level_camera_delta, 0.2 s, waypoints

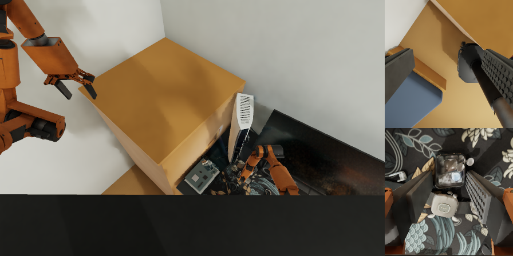R 272 1026 332, 0 100 0, 48 0 88, 40. L -360 439 405, 1 100 -1, 100 -1 -1, 73. Base. Camera 1039, -1 84 54, 100 1 0

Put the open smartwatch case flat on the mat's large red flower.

R500499502500500500486 L500500500500500500500 B500500500
